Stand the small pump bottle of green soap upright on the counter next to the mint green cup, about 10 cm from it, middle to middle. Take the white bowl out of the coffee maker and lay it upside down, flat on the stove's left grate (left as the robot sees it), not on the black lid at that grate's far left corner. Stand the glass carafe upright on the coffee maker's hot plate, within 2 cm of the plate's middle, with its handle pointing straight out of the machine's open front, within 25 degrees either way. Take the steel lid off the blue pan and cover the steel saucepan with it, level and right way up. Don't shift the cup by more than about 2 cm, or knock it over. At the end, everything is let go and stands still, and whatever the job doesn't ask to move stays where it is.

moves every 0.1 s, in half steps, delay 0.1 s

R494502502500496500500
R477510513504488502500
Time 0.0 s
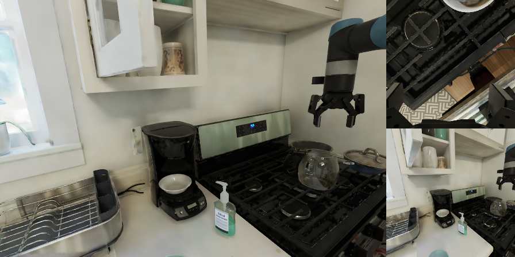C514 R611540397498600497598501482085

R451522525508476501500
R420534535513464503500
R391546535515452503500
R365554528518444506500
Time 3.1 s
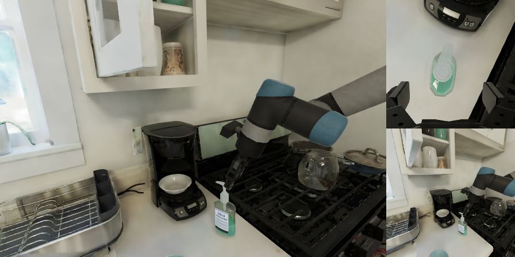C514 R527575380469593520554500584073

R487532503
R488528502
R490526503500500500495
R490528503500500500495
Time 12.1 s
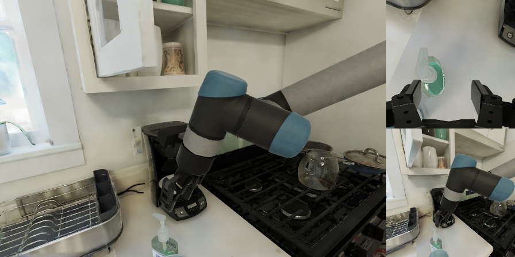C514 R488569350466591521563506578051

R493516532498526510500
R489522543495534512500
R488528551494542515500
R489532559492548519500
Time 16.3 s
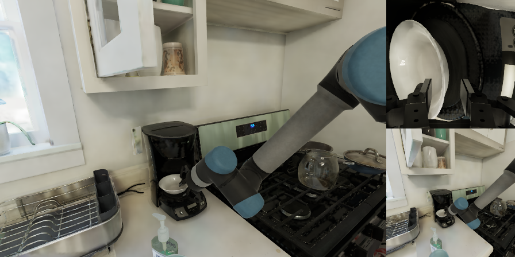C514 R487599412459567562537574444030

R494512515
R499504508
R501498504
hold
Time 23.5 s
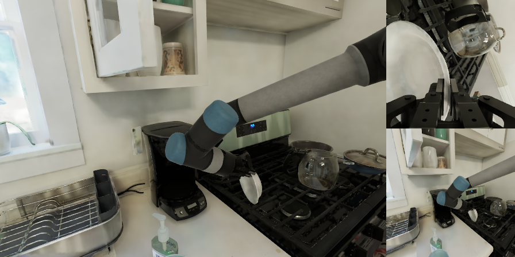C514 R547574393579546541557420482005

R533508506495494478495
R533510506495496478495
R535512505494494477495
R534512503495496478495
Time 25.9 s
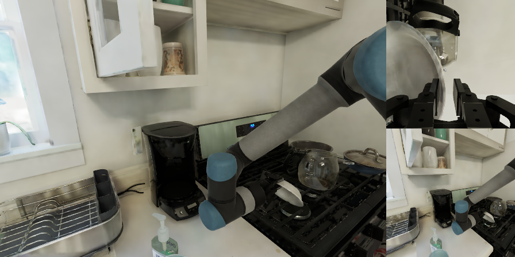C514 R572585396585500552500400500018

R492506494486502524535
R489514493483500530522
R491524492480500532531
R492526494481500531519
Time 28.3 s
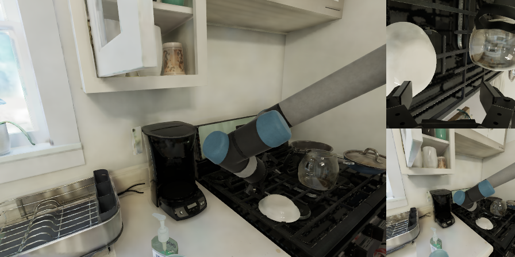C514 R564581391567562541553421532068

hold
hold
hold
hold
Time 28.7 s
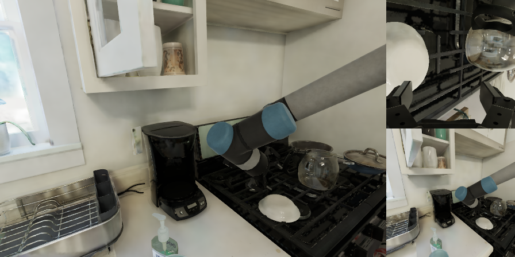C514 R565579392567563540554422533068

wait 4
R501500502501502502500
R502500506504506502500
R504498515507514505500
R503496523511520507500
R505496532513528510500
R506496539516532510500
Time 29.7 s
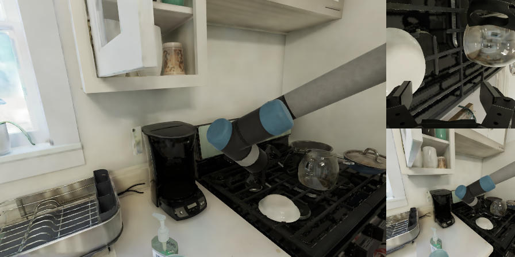C514 R566578394568563537559423524068

R511496545519540510500
R512496550523544512500
R516494554526550512500
R518494560529552513500
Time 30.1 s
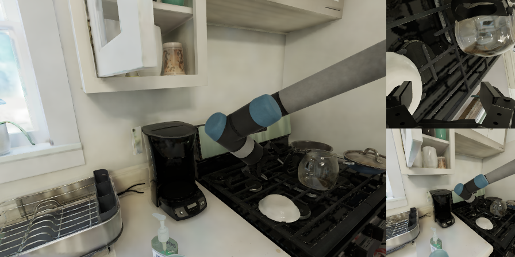C514 R568577402571564527567426498068

R522492565530556511500
R525492565532558510500
R529492567533562509500
R533492569535564508500
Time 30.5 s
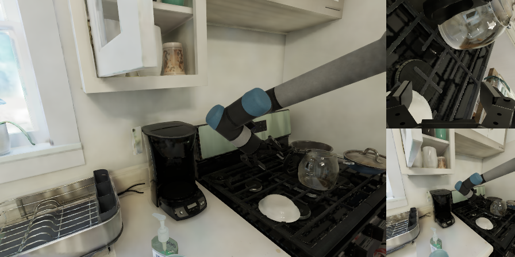C514 R573575413574566514565435460068

R537492570536566506500
R540492568537566504500
R545492567537566501500
R546492566536566499500
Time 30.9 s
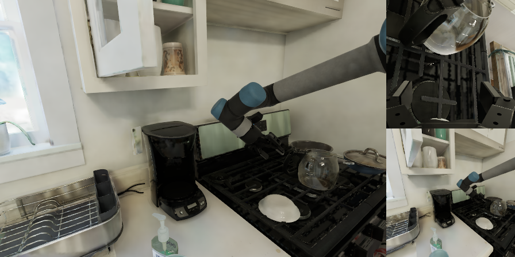C514 R580573425574567498542451424068

R546492563534564498500
R547492560533562496500
R548492556531560493500
R549492553529558492500
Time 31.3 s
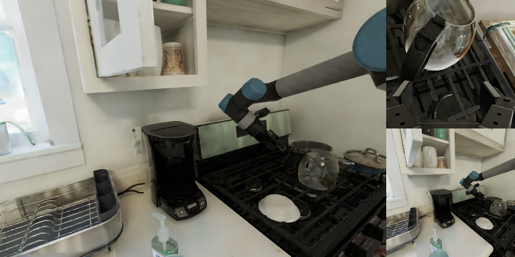C514 R589570436571568483507470405068

R548494549526554491500
R544494544526550491500
R542496538522546492500
R537496532519540492500
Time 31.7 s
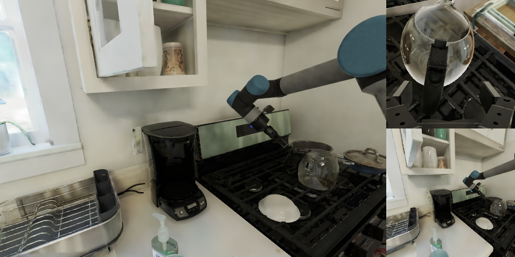C514 R598569445567568471473487405068

R533498527514534491500
R525498524512526493500
R518500519509520495500
R510502512506512498500
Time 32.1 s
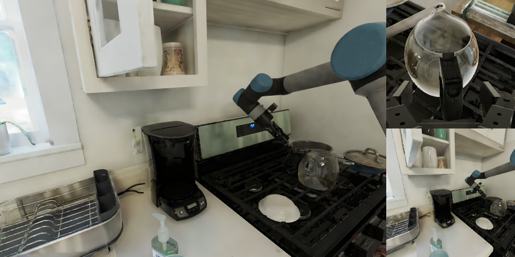C514 R604567449564568464453498412068

R505504506503506497500
R500504503
R500504503
R497504503
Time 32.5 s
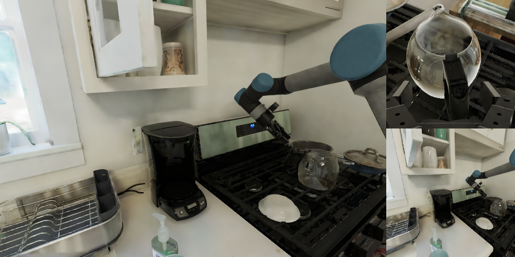C514 R605567450563568463450500414068

R497504503
hold
hold
hold
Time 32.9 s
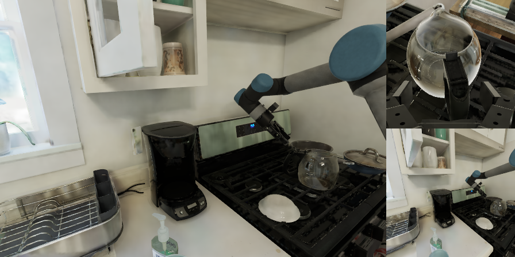C514 R604568450563568463450500414068

hold
R495508494500490500500
R487514487500482500500
R483520483500476500500
R485516484500480500500
R496518483500484500494
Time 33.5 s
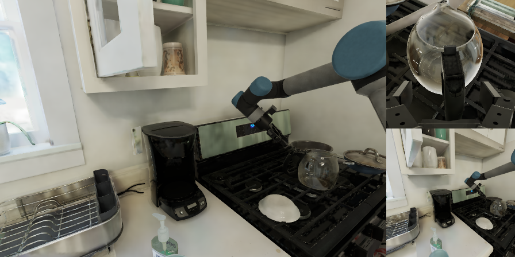C514 R602571448567568470459500409068

R504520483500488500494
R510522484500488500495
R507520486500490500500
R507512489501492502500
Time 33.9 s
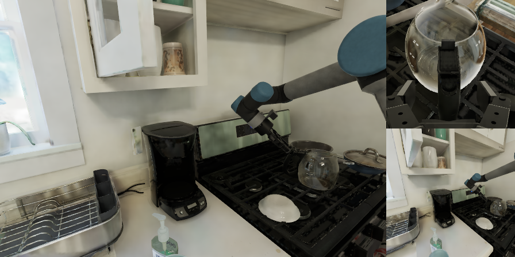C514 R603575446569568475467500406062

R509510492
R512508493
R515510493
R516508494
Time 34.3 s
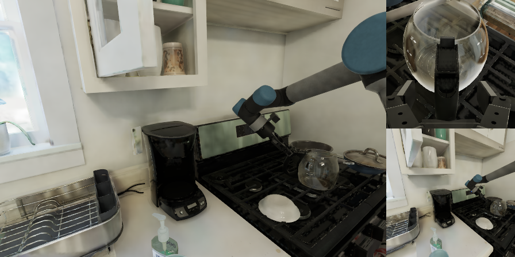C514 R604578444570568477469500405063

R515508496
R513506497
R510504497
R510502497500500500493
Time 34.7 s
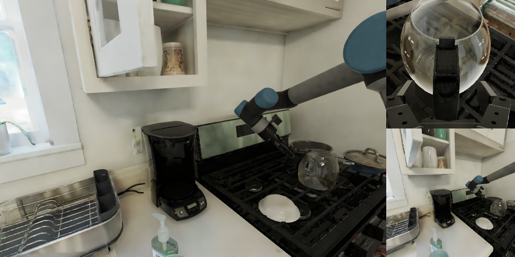C514 R606580444570568477469500405063

R510502497500500500493
R513504497500500500493
R512504498
R510502497
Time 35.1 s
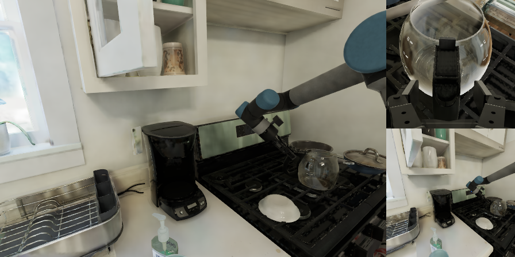C514 R607581443570568477469499405055

R509500498
R509500498
R509500498
R507500496
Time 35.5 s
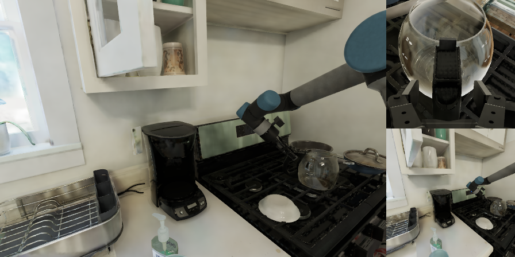C514 R608582443570568477469499405055

R507500496
R507500499
R507500499
R507500499
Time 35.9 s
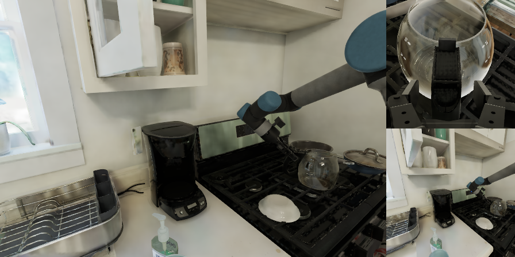C514 R609583443570568477469499405055

R507500496
R509500498
R509500498
R507500499
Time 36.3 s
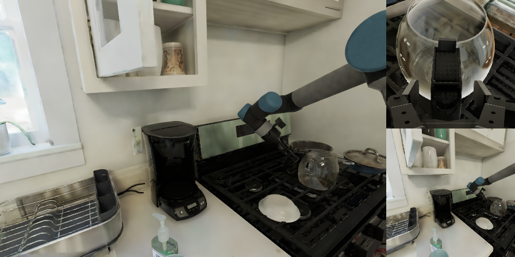C514 R610583442570568477469499405055

R506498498
R504498499
R504496499
R504496499
R504496499
hold
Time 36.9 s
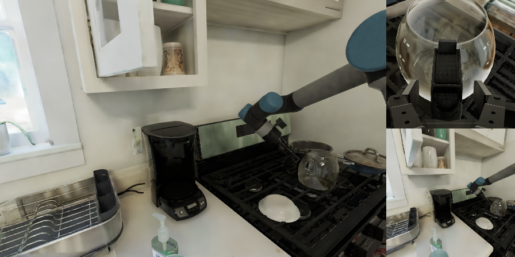C514 R610584442570568477469499405055

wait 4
R502502499
hold
hold
R500498500500500500460
R500500500500500500460
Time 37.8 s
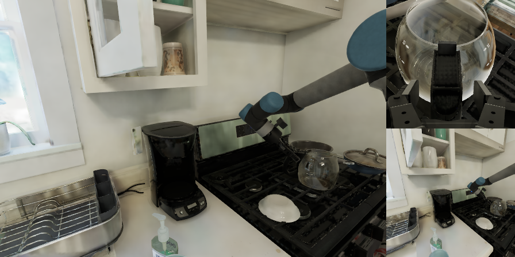C514 R611584442570568477469500405055

R500500500500500500460
R501500502500500500462
R500500500500500500473
R500500500500500500473
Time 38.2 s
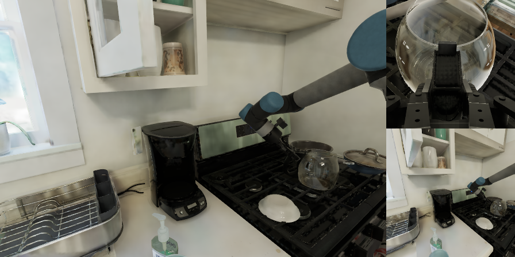C514 R611583442570568477469500405027

R500500500500500500473
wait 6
R497490500
R494482499
R478462495500496500490
R464450491500494500490
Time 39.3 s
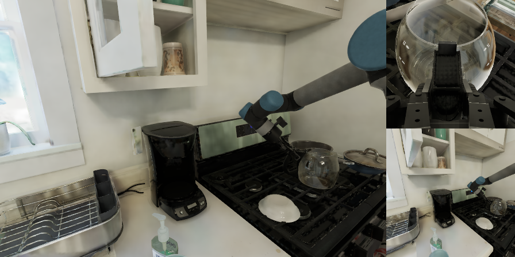C514 R610582442570568477469499405027

R463446489501478502490
R474452490501466502490
R480454491501454502490
R480452491502454499490
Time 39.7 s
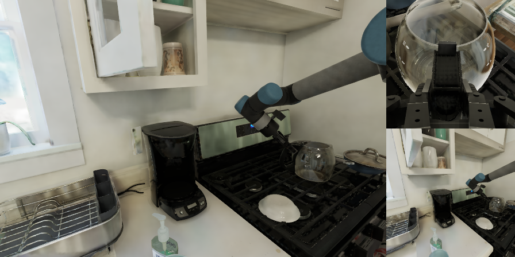C514 R605573440572568488484499401027

R478452489502454499490
R480452488502454499490
R480452488500454500490
R480454488500454500490
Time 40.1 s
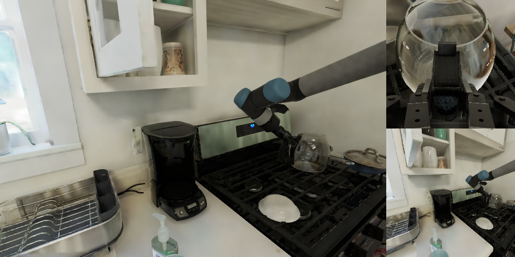C514 R602564438573568509513500401027

R480454488500454500490
R480454488500454500490
R480452488500454500490
R478454489500454500490
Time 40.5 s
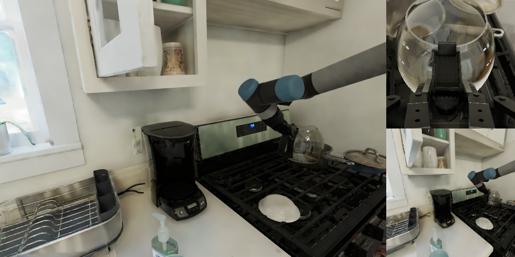C514 R598556437567568529540500409027

R477454488500454500490
R477454488500454500490
R485470491502472499490
R493486495502488499490
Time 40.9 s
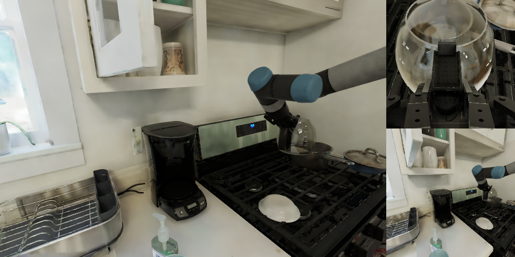C514 R594548435556569547564500423027

hold
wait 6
R494504499498498501490
R475512498497490503490
R444526492495478504490
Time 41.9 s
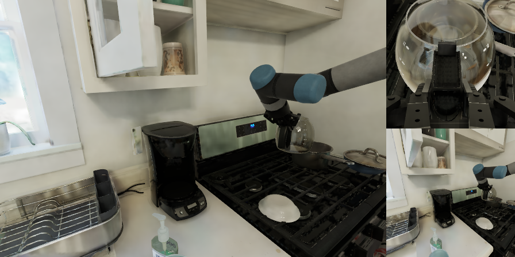C514 R593547434554568549567500426027

R414538483495466504490
R389550472493456504490
R369556460493446504490
R352562446493438504490
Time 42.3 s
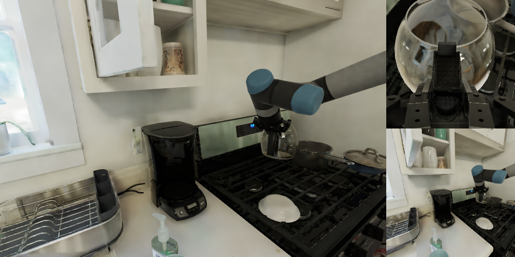C514 R577554431541571557581500442027

R344562429494432505490
R342560415495428504490
R344556401498424501490
R351552387503424500490
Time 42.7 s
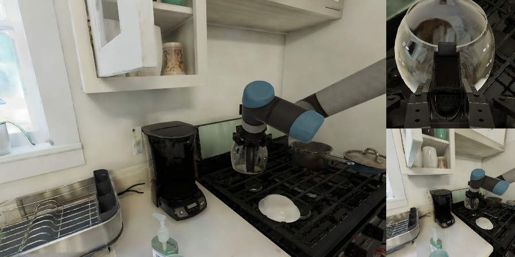C514 R549564417512574566598501481027

R361546378506424501490
R379538374507430502490
R397530378508434501490
R415524386510444500490
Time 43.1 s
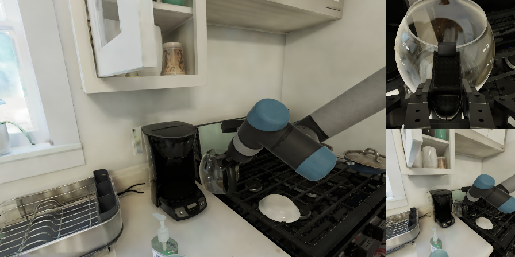C514 R525571396479571567596502528027

R434518401510452500490
R453514424508464501490
R473510452504478502490
R488508479502490499490
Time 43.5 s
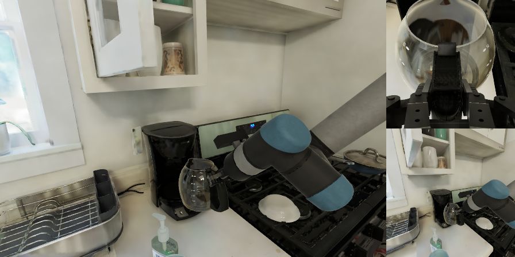C514 R514573379461567563585500553027

R496504495
R500504500
hold
hold
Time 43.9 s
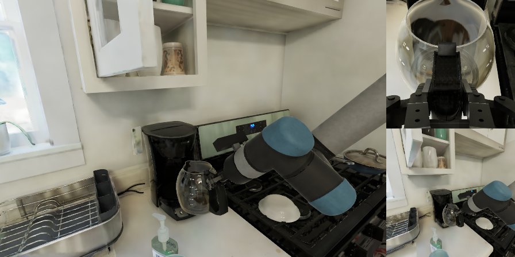C514 R513574377459567562583499556027

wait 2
R492502512
R485504520
R480506526500500503490
R483504527
R483504530
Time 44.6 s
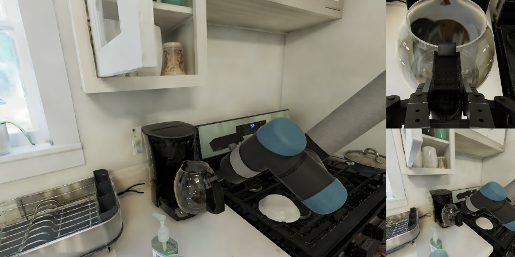C514 R511575380459567562583499556027

R481502531
R480502529
R483502527
R483502527
